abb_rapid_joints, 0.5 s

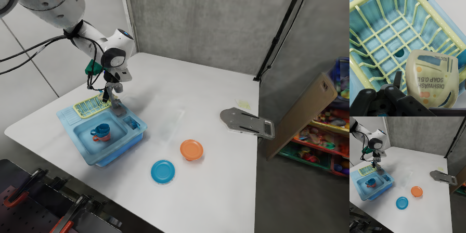R joints -11 55 24 -89 10 128 59, 622 203 114, -24 44 -86, 86 51 2, 80. Camera 218 -366 568, 65 27 -71, 40 -92 2
MoveAbsJ [-10.7,55.2,24.3,-88.7,10.3,127.8,58.7], vmax, fine, tool0;
g_MoveTo 80.2;

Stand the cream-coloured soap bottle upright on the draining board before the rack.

MoveAbsJ [-10.8,54.7,24.3,-89.3,10.3,127.8,58.7], vmax, fine, tool0;
g_MoveTo 80.4;
